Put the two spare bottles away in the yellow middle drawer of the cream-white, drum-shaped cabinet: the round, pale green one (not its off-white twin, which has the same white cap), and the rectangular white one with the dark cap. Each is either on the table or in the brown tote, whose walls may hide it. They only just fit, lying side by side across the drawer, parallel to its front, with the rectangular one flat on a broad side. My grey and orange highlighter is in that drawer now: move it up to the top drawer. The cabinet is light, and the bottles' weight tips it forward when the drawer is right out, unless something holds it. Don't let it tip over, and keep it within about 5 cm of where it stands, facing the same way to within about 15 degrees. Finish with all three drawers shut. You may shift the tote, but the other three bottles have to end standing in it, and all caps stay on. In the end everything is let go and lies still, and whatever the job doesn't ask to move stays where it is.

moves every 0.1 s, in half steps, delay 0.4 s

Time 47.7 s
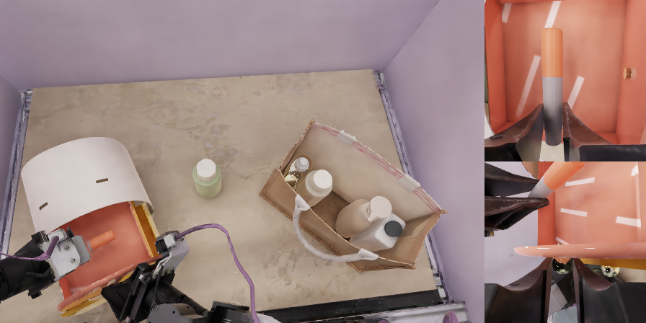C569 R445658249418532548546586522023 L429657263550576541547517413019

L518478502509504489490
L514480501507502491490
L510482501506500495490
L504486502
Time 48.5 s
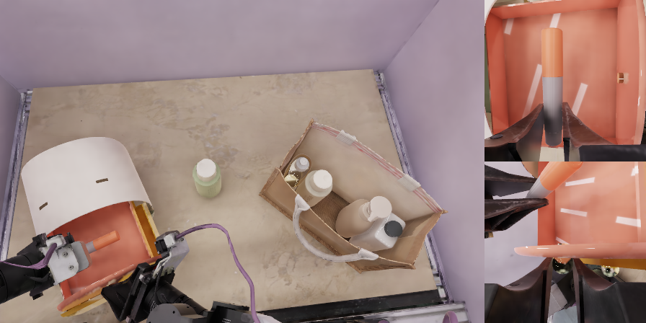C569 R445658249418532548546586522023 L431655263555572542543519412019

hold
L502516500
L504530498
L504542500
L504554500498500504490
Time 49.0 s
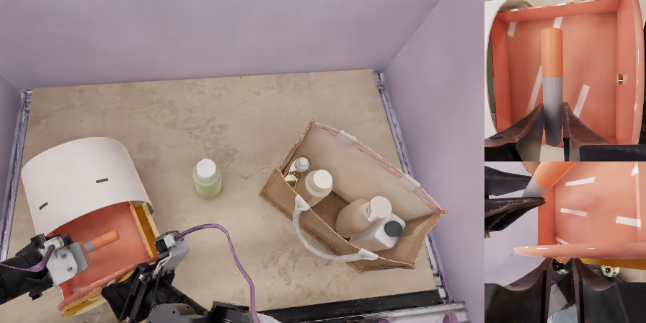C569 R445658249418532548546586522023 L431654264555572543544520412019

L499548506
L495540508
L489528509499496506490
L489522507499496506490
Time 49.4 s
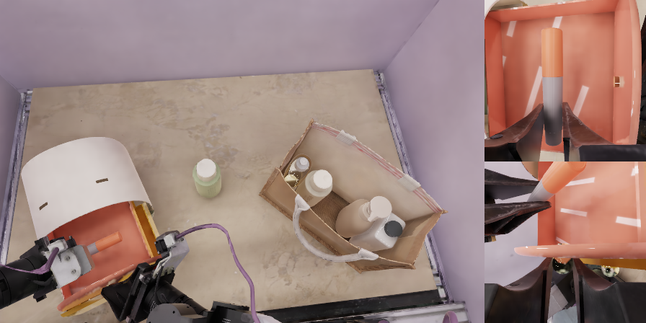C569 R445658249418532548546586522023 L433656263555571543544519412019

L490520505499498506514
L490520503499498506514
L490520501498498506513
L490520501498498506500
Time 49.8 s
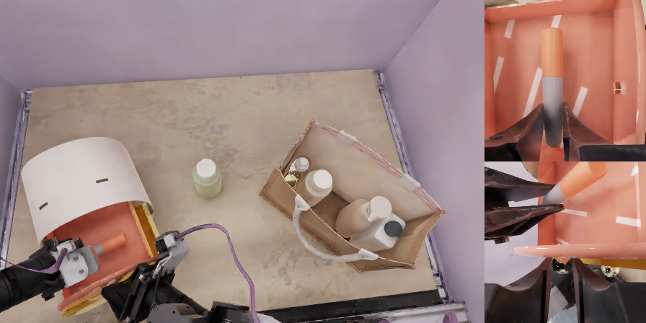C569 R445658249418532548546586522023 L434660263556571543544519412019

L490518501498498506500
L492512501
L496506502
hold
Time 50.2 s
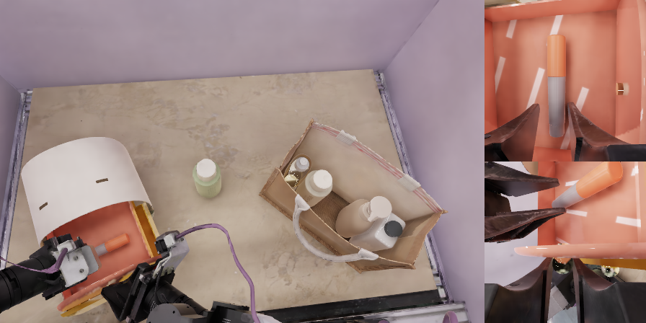C569 R445658249418532548546586522023 L433660263556571544544519412031

hold
hold
hold
L500482496
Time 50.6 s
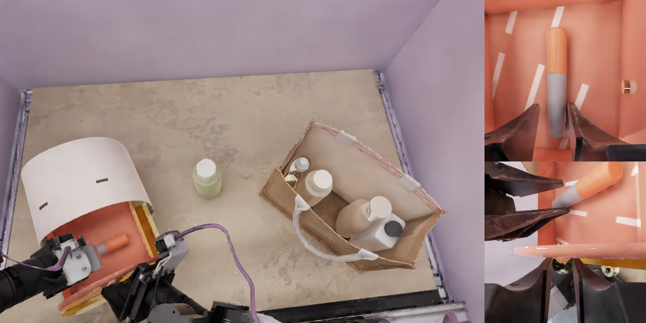C569 R445658249418532548546586522023 L432662264553572544544520413031

L501466494
L498434496498494498500
L496408498496490498500
L494404505491472493500
L493416507483456489500
L493438517477442484500
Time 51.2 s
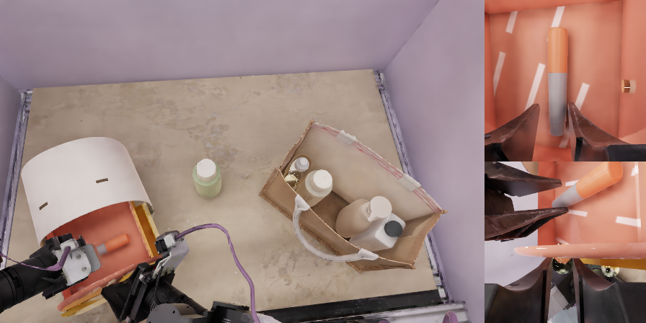C569 R445658249418532548546586522023 L432661264553573544544520413031

L490450527475434482500
L482464547477426482500
L475468564481420482500
L469472580483416485500
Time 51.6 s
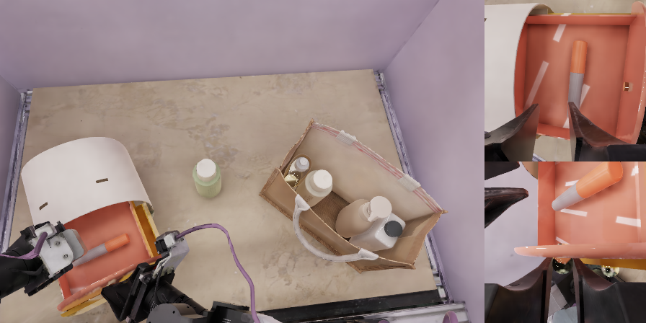C569 R445658249418532548546586522023 L431647267549572550555519419031

L466472590487414485500
L464478591491416487500
L464484589493420489500
L470496572499440492500
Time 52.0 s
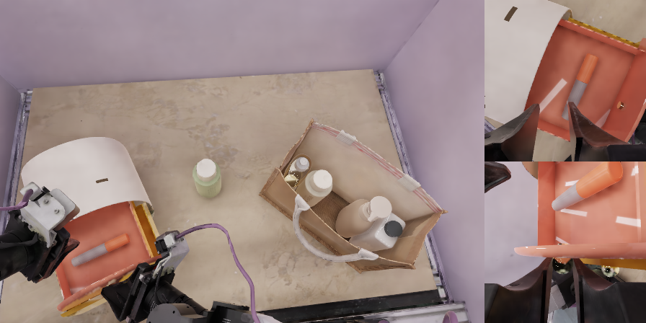C569 R445658249418532548546586522023 L430643271538576553578504438031

L473504556504458496500
L479510536508476499500
L484518523508486501500
L487518513508492503500
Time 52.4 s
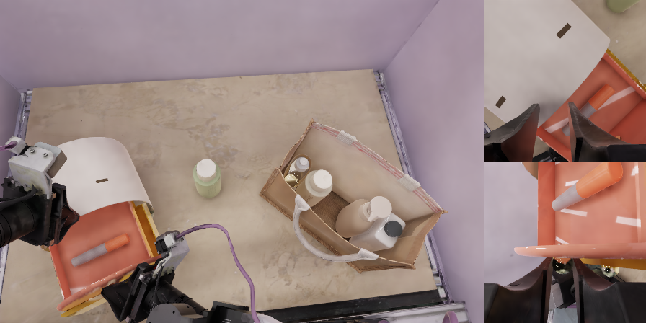C569 R445658249418532548546586522023 L427644282523580555595494470031

L488520503506496502500
L488520501
L488520501
R497500508500504500490 L488522501494496503500
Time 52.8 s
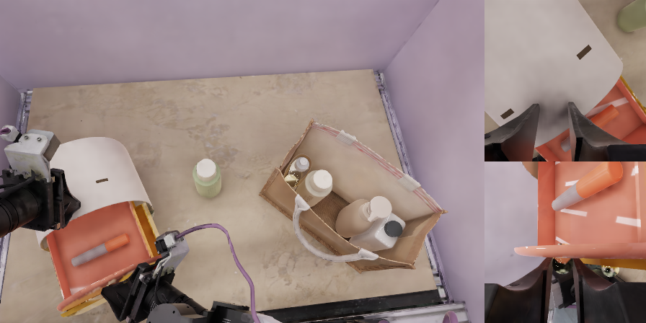C569 R445658249418532548546586522023 L425646287518579559598492481031

R495498516502504502490 L488522501492496503500
R487496535502508502490 L488522501492496503500
R482494553504512504490 L488522499492498503500
R474492570506514504490 L490520499492498503500
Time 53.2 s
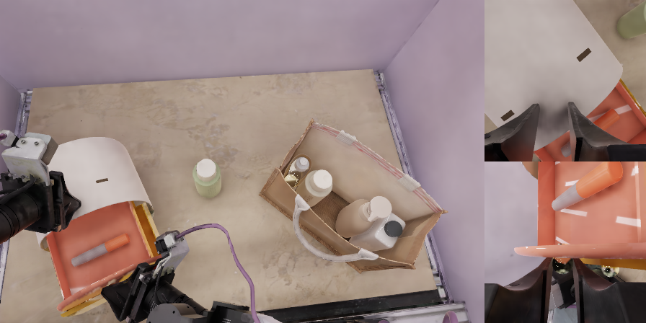C569 R445658249418532548546586522023 L425646287517576563598493481031

R471492582507518507490 L490522497490498503500
R473490588507520507490 L490522495490498503500
R474488592509522509490 L490520495490498501500
R476488594509522509490 L492520495490498501500
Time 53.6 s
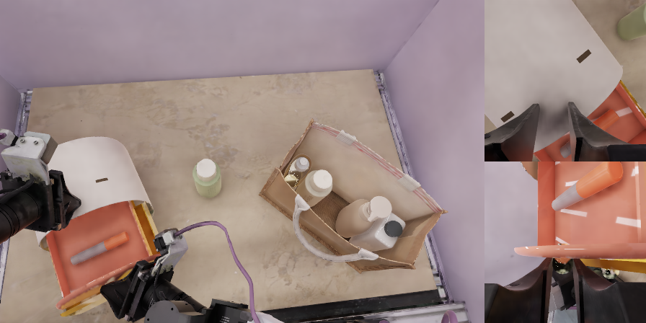C569 R445658250418533547547586521023 L425646288517575563598493481031

R478488594509522509490 L493520493490498501500
R478488594509522509490 L495520494490498501500
R478488596511522509490 L495520494490498501500
R478488596511522509490 L495520494490498501500
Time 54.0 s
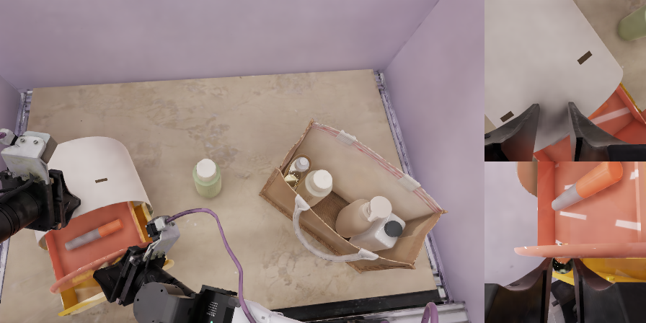C569 R440659256419532549547586521023 L425646288517575563598493482031

R480488597511522509490 L495520492490498501500
R480488595511522507490 L495520492490500501500
R480488593511522507490 L495520492490500501500
R485488583509520507490 L495520492490500501500
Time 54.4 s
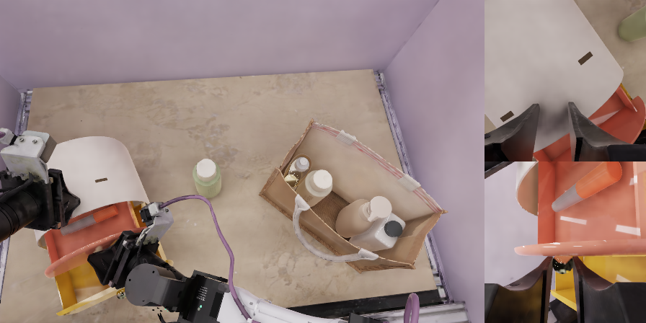C569 R436659264420531552547586520023 L425646288517575564598493482031

R490488573509520507490 L495520492490500501500
R497488560509518507490 L497520492490500501500
R502488552509516507490 L497520492490500501500
R499494536508510505490 L497520492490500501500
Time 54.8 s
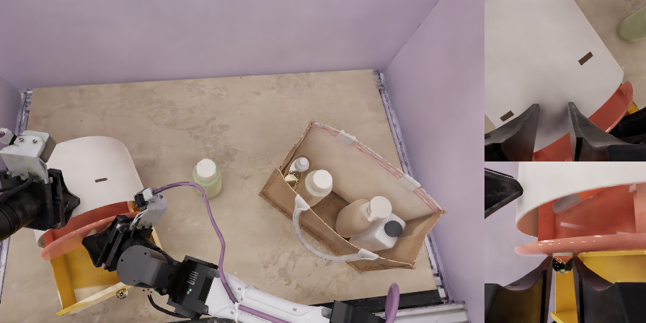C569 R432659272422530555547586520023 L425646288517575564598493482031

R496500522506506502490 L497520492490500501500
R496500522506506502490 L497520492490500501500
R496500524506506502490 L497520492490500501500
R496500524506506502490 L497520492490500501500
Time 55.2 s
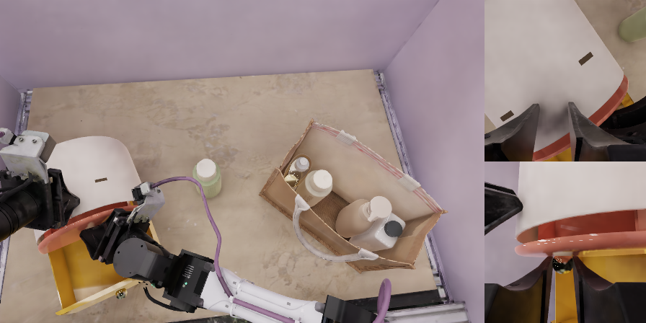C569 R431659275422529556547586520023 L424646289517575564598493482031

R496500524506506502490 L497520492490500501500
R496500524506506502490 L497520492490500501500
R496500524506506502490 L497520492490500501500
R496500522506506502490 L497520492490500501500
R498500520506506502490 L497520492490500501500
R501500516504506502490 L497520492490500501500
R501500514504504502490 L497520490490500501500
R501500512504504502490 L497520490490500501500
R501500512 L497520490490500501500
R503500510 L497520488488500501500
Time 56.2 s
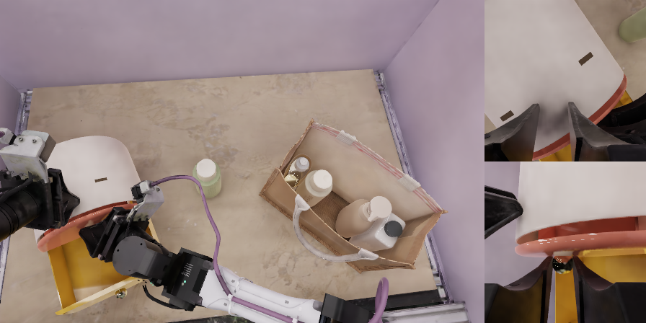C569 R431659276422529556547586520023 L424646289516575564598493482031

R503500508 L497520488488500501500
R503500506 L499520488488500501500
R503500506 L497520488488500501500
R503500506 L499522486488500501500
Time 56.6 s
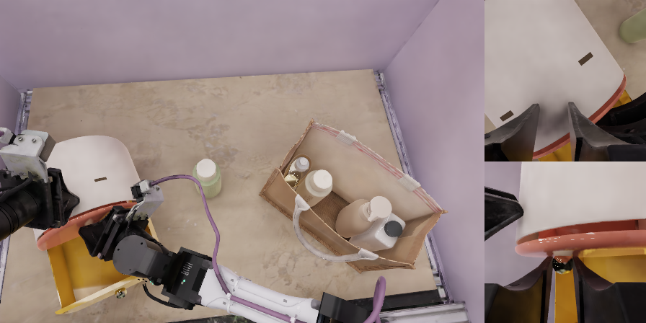C569 R430659276422527557546586521023 L424646289516575564598494482031

R503500506 L500524482488500501500
R503498512502506500490 L502526478488500501500
R504496520502508500490 L504528474488500501500
R506494527502510502490 L506530470488500501500
R507490533504512502490 L507532468486500501500
R511488533504514502490 L505532468484500501500
R513488535504514502490 L505532470482500500500
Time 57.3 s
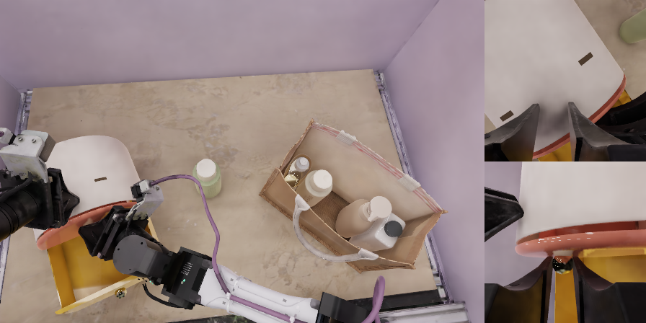C569 R430659277422527557546586521023 L424646289516575565598494482031

R513488533504514502490 L505532470482500500500
R513488533502514502490 L505532468480500500500
R509494517500508500490 L503532468480500500500
R504500500498502498490 L503532470480500500500
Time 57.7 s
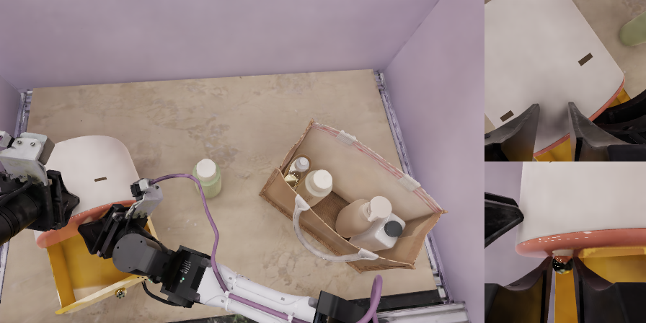C569 R430659277423527557546586522023 L424645289516573567598495482031

R504500502 L505532468480500500500
R506500502 L505532468480500500500
R506500504 L505532468480500500500
R506500504 L505532468480500500500
R506500504 L503532468480500500500
R506500504 L503532468480500500500
R506500504 L505532468480500500500
R506500504 L505532468480500500500
R503508490496498496524 L505532468480500500500
R502516476495494494524 L505532468480500500500
R501526464493490489523 L505532468480500500500
R506548456487486483500 L503532468480500500500
R519548445488488481500 L504488502504500500500
R530546434488488481500 L505444535530500499500
R552536426490484473500 L504432528528500498500
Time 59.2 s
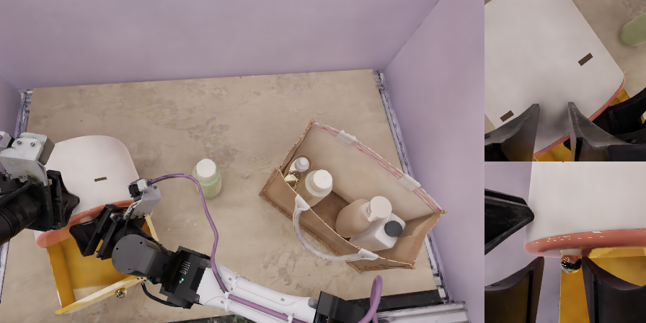C569 R429657277421524557543587523044 L424645289516573567598495482031

R576520426493482465500 L502420522528500500500
R590490437498476458528 L496414496522496498500
R598478452500470450528 L492408475520490496500
R603498471501466440520 L479436434511478489500
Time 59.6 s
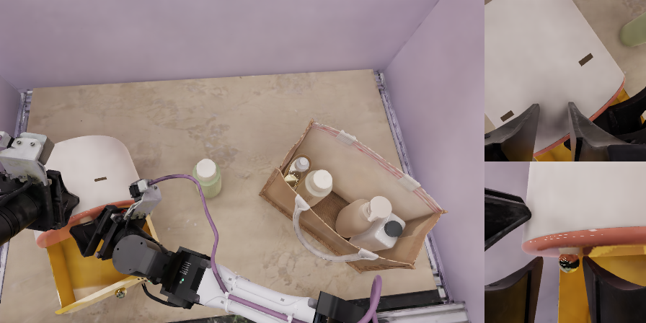C569 R429658277421524557543587523046 L424645289516573567598495483031

R605524489500464432500 L472462399505466484500
R606544499498464428500 L472492383502460482500
R609554495494462425500 L480520382498458480500
R609556491494460427500 L485552388490458479500
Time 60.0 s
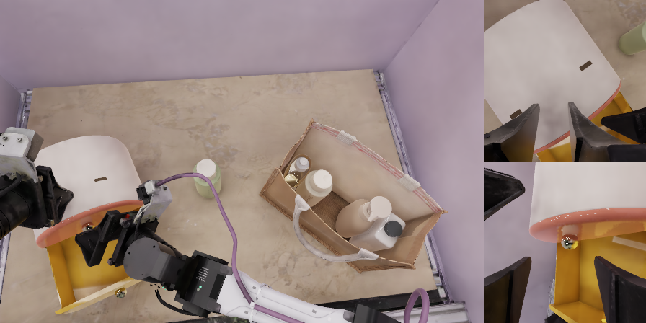C569 R439652274422531554552581529073 L423640289514569571599495486031

R607556491492458429500 L489568395484458479500
R605568495490458429500 L495572397482458478500
R600584498488458429500 L498570400482458478500
R596600506488460427500 L507552416483466483500
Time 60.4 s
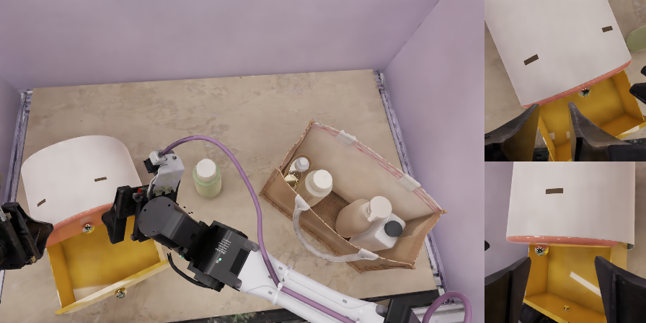C569 R450650284427545552567564538073 L417641272502570571599489508031

R593606512488460427500 L513540435485474485500
R595602516488462427500 L517516463495488490500
R595590520490462431500 L509502483499494494500
R595588520490464433500 L504492494
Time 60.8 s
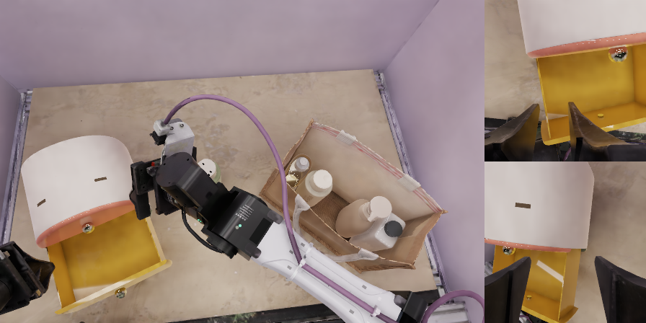C569 R462648296434557549575544550073 L414655256493579561593483533031

R595588518487464435500 L504484502508500501500
R582584503485470443500 L504484504508500501500
R569576490484474450500 L504484504508500501500
R551562464481480462500 L504484504508500501500
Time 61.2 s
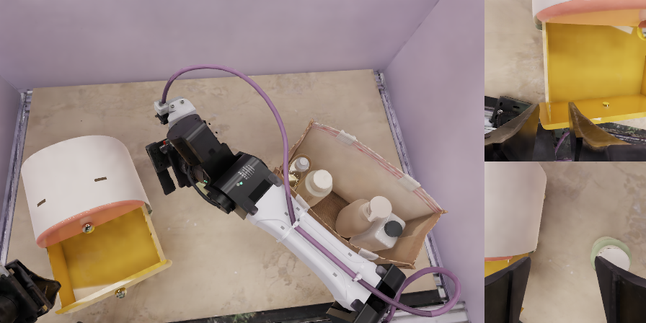C569 R473656310446569548578520559073 L415660249493584554589480542031

R532546449478484472500 L503484506508502501500
R521534440478488480500 L503484506508502501500
R517532439475492484500 L501486506506502501500
R515536437475494486500 L500490504
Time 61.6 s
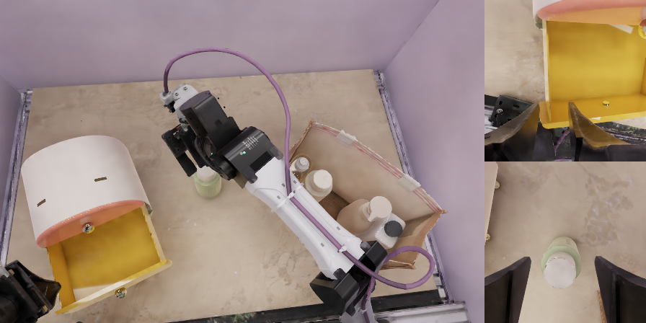C569 R482662321457577548575501567073 L415660248493584554588480542031

R515538437473494486500 L500494502
R515536443475496488500
R516534447477496488500
R512528455481498490500
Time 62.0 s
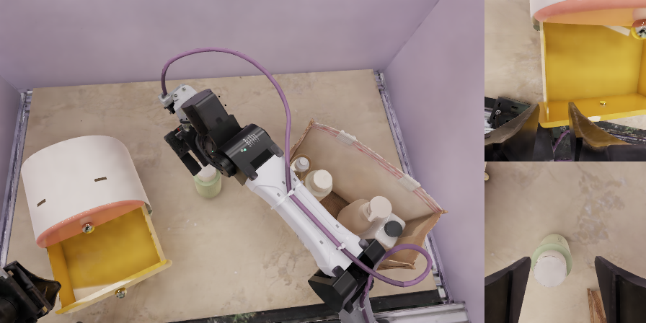C569 R484663322459578547572496569073 L416659249493582556589479541031

R509524463485498493500
R508514475488500495500
R507504489494500498500
R506494499
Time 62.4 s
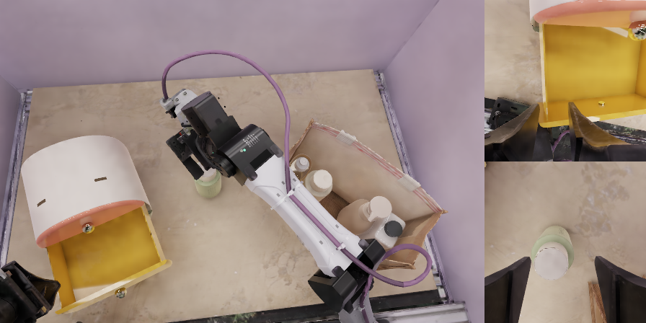C569 R485665319461581543571497570073 L416658249493582557588479542031

R502492504
R499490506
R499490508
R499490508
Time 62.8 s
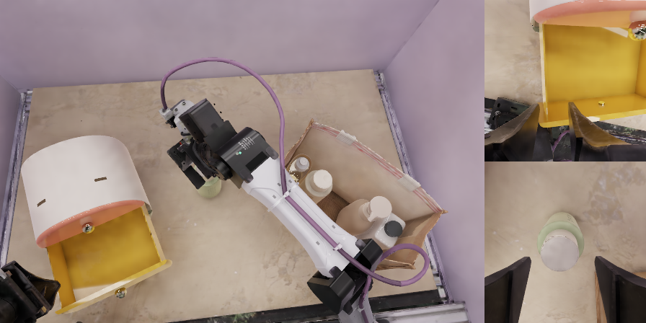C569 R486668314464586537570500571073 L416658249493582557588479542031

R499490506
R498490506
R498490506
R498490506
R498492504
R498496502
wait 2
R494510501 L495514508504502502500
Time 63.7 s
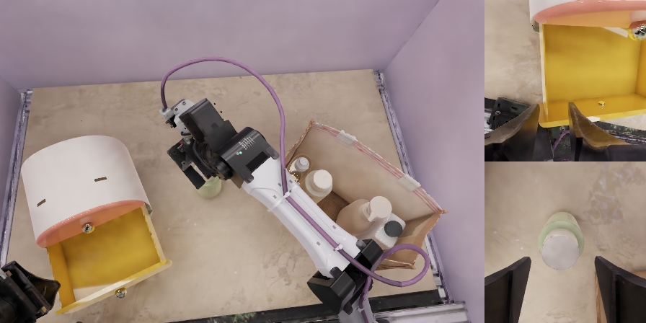C569 R486668314463585537570500571073 L416658249493582557589479541031

R488520501 L493528515508504505500
R488538503 L491550517508504503500
R492556501 L493570515
R496560498 L493566513
R496540498 L493554513
R494512499 L493532513
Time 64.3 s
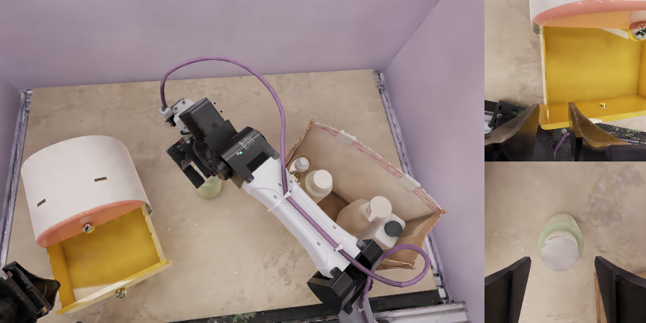C569 R486667315462585538570500571073 L416659249492581559589479540031

R496504498504500502500 L493520511
R501500494 L496516504498498498500
R501494494 L501520494494494496500
R501494492 L501520492492494495468
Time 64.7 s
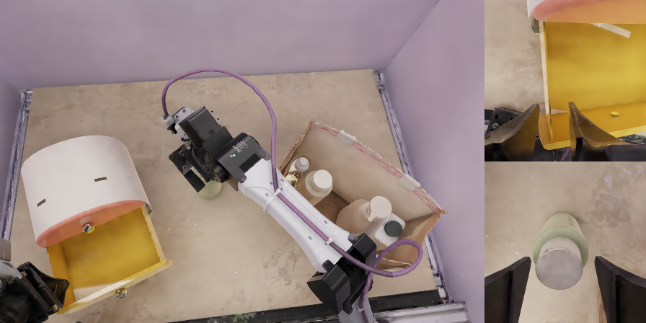C569 R486677315465586536570500571073 L415668250493580559590479539031

R503494492 L501520494492494495468
R503494492 L501520494492496495480
R503494492 L502520494494496496500
R503494492 L502520494494496496500
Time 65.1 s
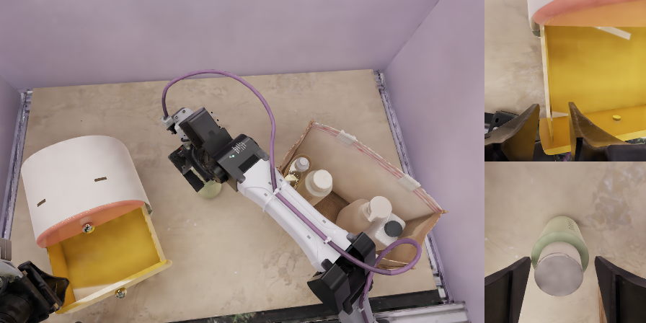C569 R485678315464586536570500571073 L415668250493580560590479538026

R500492496 L502520494494496496500
R500496498 L502516494494496496498
L502512494494496496498
R502504502 L503512492492496495498
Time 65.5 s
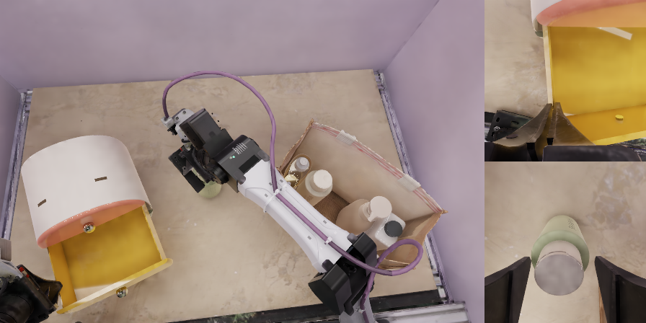C569 R485678315464586536570500571073 L415668250492580559590480539003

R502504500 L503512492492496495498
R502504500 L503512492492496495498
R502504500 L503512492492498495498
R500504500 L503512492492498495498
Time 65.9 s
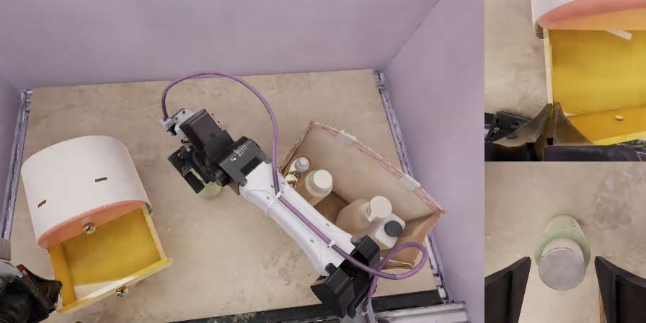C569 R485677314463585537570500571073 L414668250492580560590480539003

R500504500 L503512492492498495498
L505512492492498495498
L505512492492498495498
L505512492492498495498
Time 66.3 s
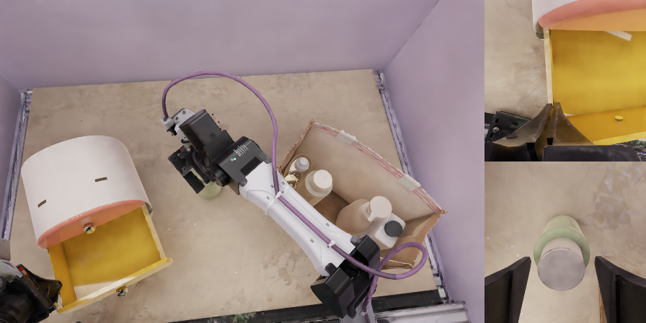C569 R485677314464585537570499571073 L414668250491580560589480540003

L503512492492498495498
L503512492492498495498
R498504500498500500484 L500510498498498496518
R496506498498500500484 L496508504502498496518
R496506498498500500460 L498508504502498496516
R496506500498500500460 L498500504
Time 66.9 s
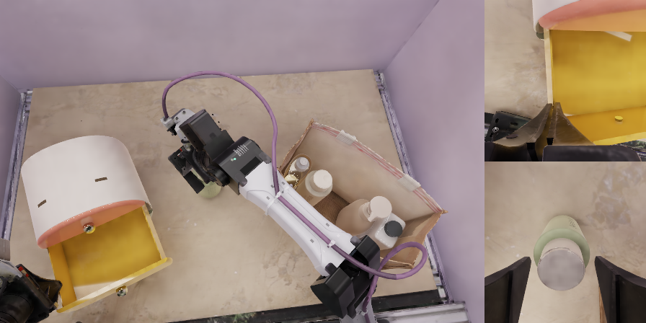C569 R485677314464585537570499571073 L414668250491580560589480540003

R498506500500500498460 L504498504502504498500
R498506500500500500460 L504500500
R498490498500498500460 L506502499500506498500
R496476496500494502460 L508504495498506498500
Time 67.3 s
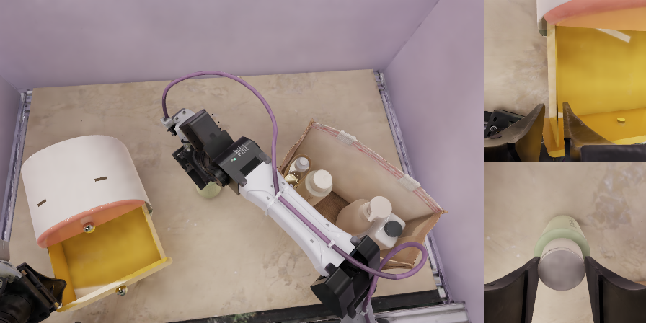C569 R485677314464585537571499571049 L414670250491581559588478543020

R487432487505484512490 L506504495
R476390480510472525490 L506504495
R462342473519460540490 L506504497
R451294466525450556490 L506502499
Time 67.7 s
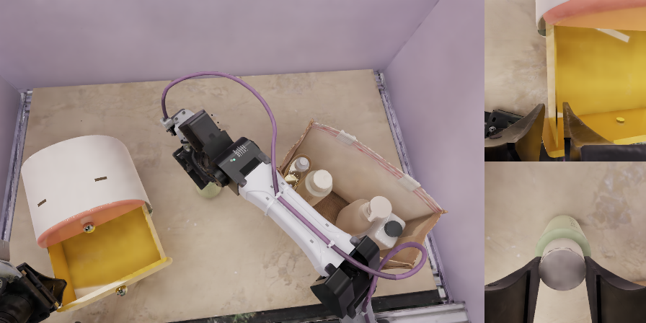C569 R485677314464586537571499571047 L414670250492580559588478543020

R456270452529446563490 L504502498
R463260443531442565490 L504500498
R470272429529440563490 L504500498
R474296426525440558490 L504500498
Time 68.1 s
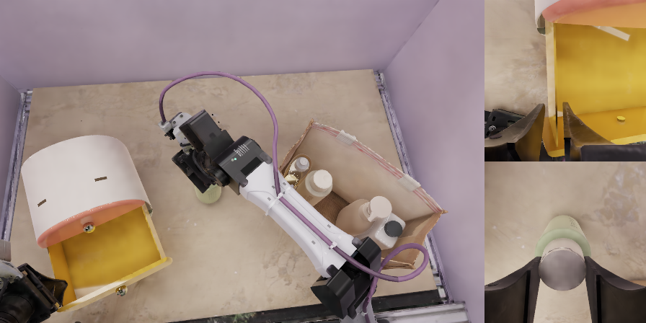C569 R484674311459586531565503576047 L414670250492581558588478542020

R479316420522440554490
R483328418522440552490
R479330412522440554490
R476328408521438556490
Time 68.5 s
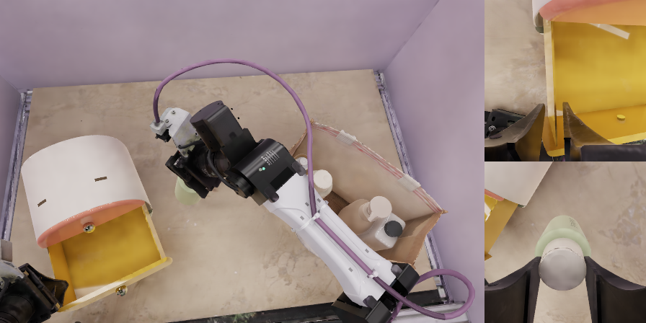C569 R480652302436573524544510589047 L415671250493581558588478541020

R462332404523438560490 L498498500500498500480
R450338401525436562490 L498498500500498500480
R438356402525436562490 L498498500500498500488
R422366401525434562490 L500498500500498500495
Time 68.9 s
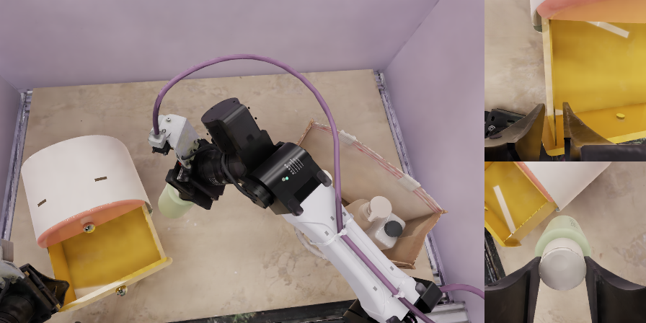C569 R478639292423563509523514596047 L415671249494581558589478541020

R413378408527432564490 L500498500500498500495
R411390416527432564490 L500498500500498500495
R403414432527434564490
R398438445527436560490
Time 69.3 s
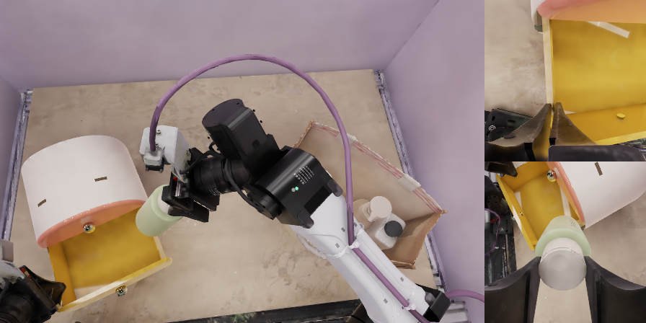C569 R474631284415553495504514599047 L415671249494581558589478541005

R413454461526446554490
R432456470524454548490
R462442479520466544490
R481428482519472542490
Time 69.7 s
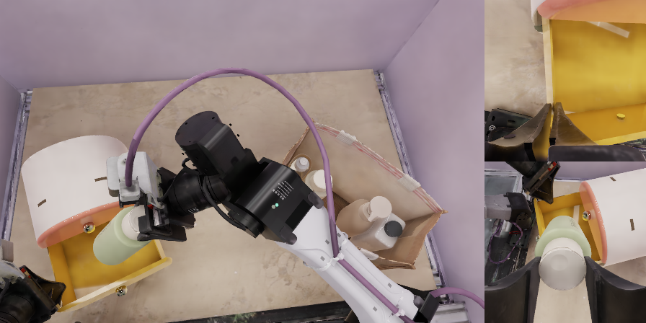C569 R461624271411537474475507596047 L415671249494581558589478541005

R489422483517476538490
R493428483515478533490
R495432484513480531490
R495434484514482529490
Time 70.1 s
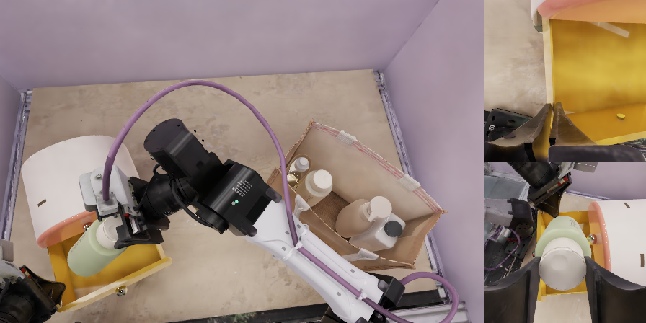C569 R452628269412531463462502592047 L415671249494581558589478541005

R495438486514482529490
R497446488512486525490
R499460490508488519490
R501478494503494510490
